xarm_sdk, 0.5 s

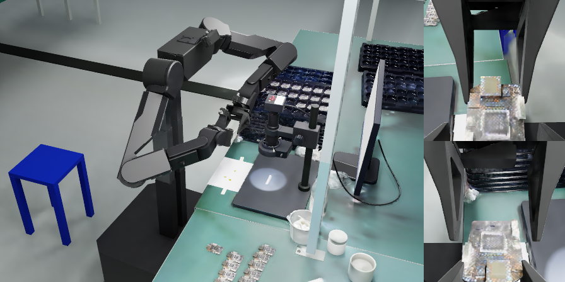R 318 -77 216, 1 89 -46, 100 -1 1, 37. L 320 -37 217, -1 -89 -46, -100 2 -1, 58. Base. Camera 963 -1567 1295, -36 74 -56, 90 43 0
right.set_servo_cartesian([318.2, -76.9, 216.2, 179.1, -62.6, 90.1])
right.set_gripper_position(310)
left.set_servo_cartesian([319.9, -36.7, 216.7, -178.7, -62.3, -92.0])
left.set_gripper_position(495)
base.move(0.0, 0.0, 0.0)

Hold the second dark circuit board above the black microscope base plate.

right.set_servo_cartesian([317.0, -77.8, 214.6, 179.6, -62.4, 89.9])
right.set_gripper_position(0)
left.set_servo_cartesian([318.6, -37.8, 209.4, -179.6, -62.1, -91.0])
left.set_gripper_position(145)
